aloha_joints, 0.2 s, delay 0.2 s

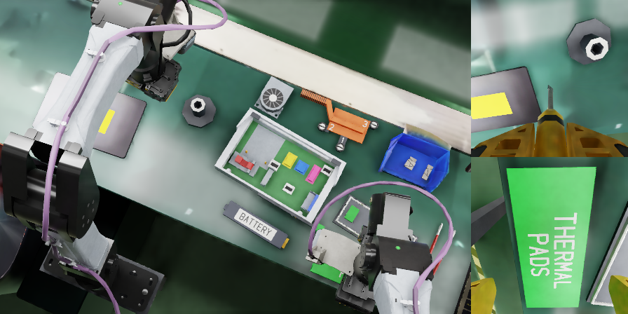R joints 14 75 41 -56 0 -77, 181 -187 57, -1 0 -100, 100 1 -1, 78. L joints 5 102 87 -76 0 13, 323 256 145, 0 0 -100, -14 -99 0, 19. Camera 57 -7 1064, 22 9 -97, 39 -92 0
[0.081, 1.773, 1.517, -1.318, 0.005, 0.226, 0.20, 0.238, 1.305, 0.715, -0.985, 0.000, -1.337, 0.84]

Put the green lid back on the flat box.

[0.081, 1.773, 1.517, -1.318, 0.005, 0.226, 0.05, 0.230, 1.350, 0.637, -0.861, -0.002, -1.338, 0.85]
